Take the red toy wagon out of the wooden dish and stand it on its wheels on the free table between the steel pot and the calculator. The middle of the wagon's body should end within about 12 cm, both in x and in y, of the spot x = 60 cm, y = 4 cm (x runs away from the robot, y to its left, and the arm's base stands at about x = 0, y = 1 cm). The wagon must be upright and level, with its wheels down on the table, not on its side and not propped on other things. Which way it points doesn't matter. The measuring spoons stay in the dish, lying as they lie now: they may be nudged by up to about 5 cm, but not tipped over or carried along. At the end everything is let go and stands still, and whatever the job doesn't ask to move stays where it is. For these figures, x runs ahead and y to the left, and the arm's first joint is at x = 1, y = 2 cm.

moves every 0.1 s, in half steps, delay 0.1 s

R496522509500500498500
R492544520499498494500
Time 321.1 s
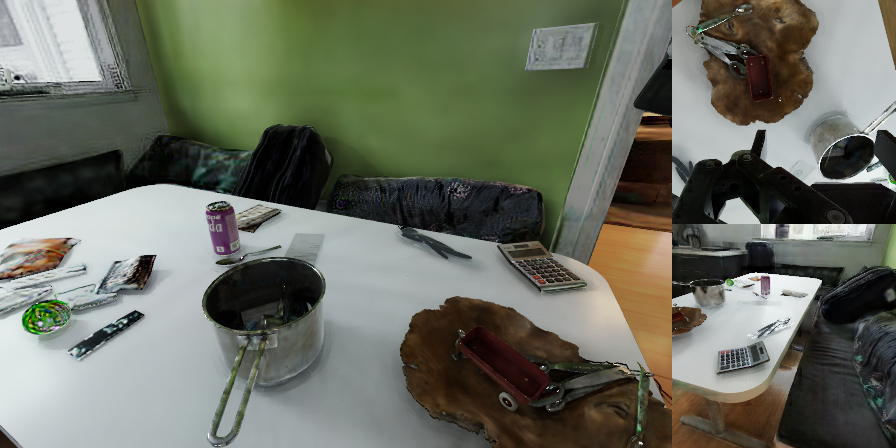C525 R557512306471595506417478449088e676424244

R485592540497496486500
R481632558497494480500
R479666569497492470500
R477684571496490464500
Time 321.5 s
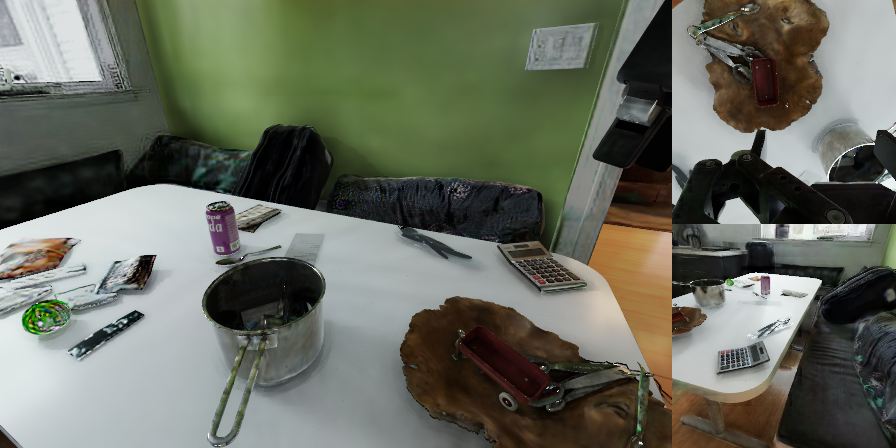C525 R556526312478597505416483449088e664419253

R472688564493488463500
R464688558492488465500
R465674543492494475500
R466660530492498481500
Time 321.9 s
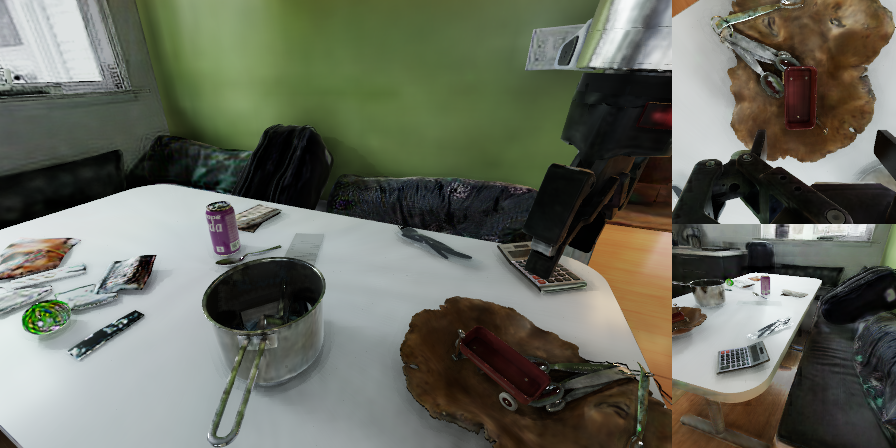C525 R555553320496600502417498444088e640416271

R472622519494500491500
R476588512
R482546510
R488516509
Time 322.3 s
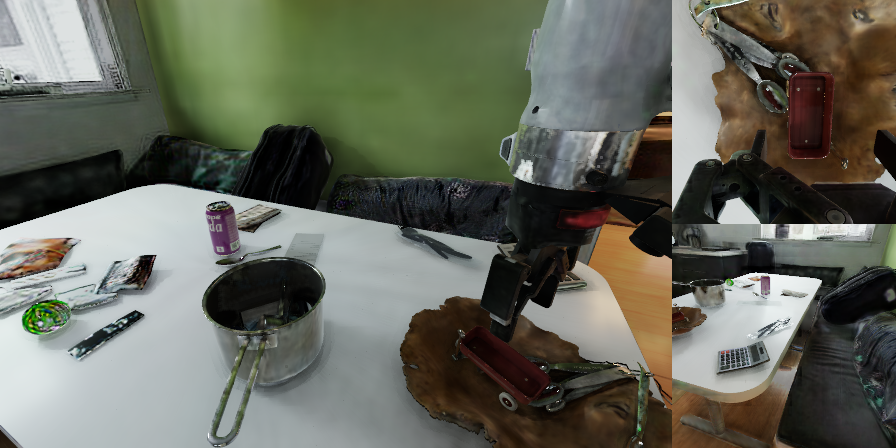C525 R553570321500600498418499443088e626420287

R492500510
R496492511
R498494511
R500494508
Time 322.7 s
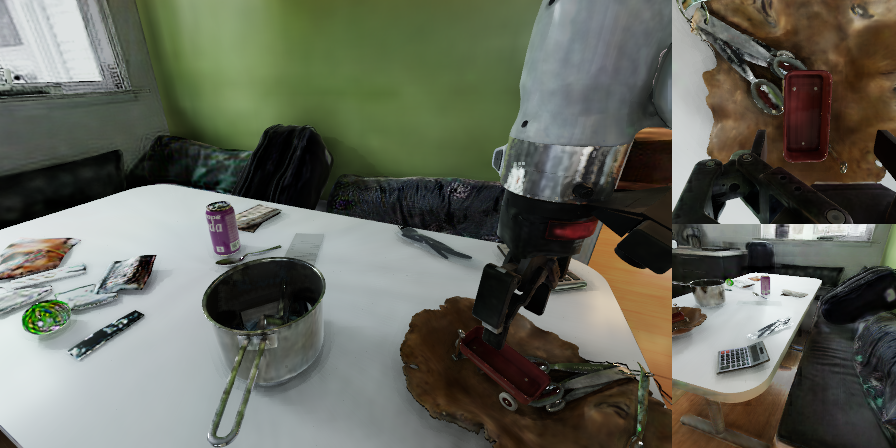C525 R552571321500600498418499443088e624421289

R502494508
R501496506
R503496503
R502496501
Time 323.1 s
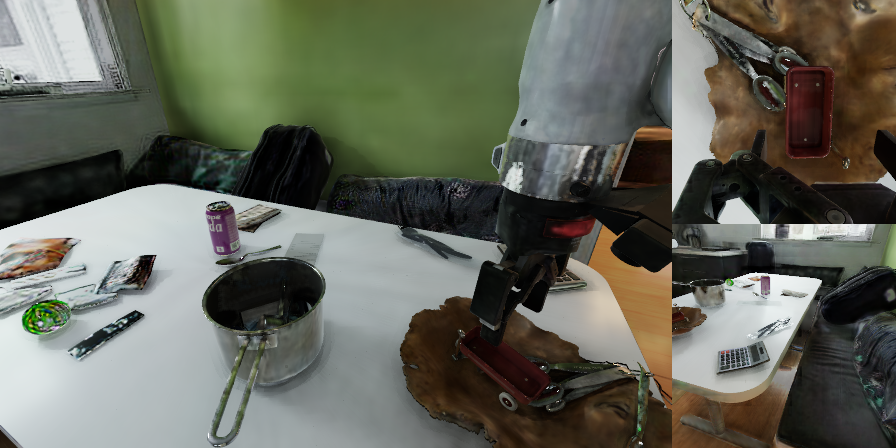C525 R552570322500600499417499444088e624421289

hold
hold
hold
hold
R501500498
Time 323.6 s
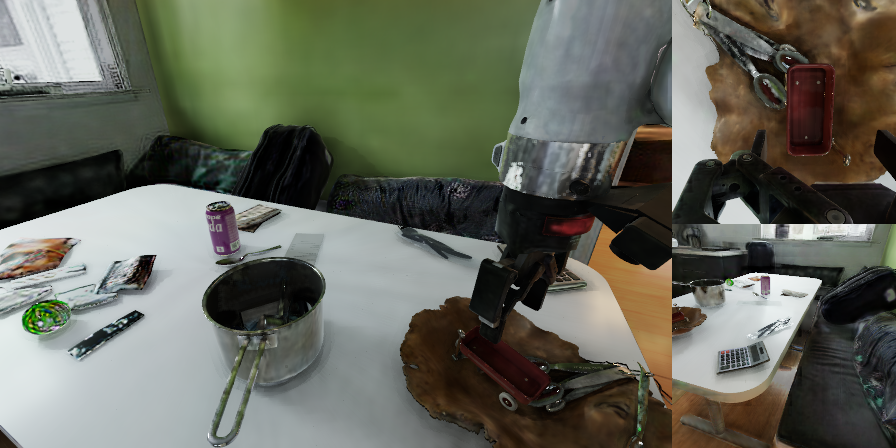C525 R551570322499600500417499444088e624421289

R503500497
R503500497
R503500497
R504520499
R502540501500498498500
R500564502
R497584503
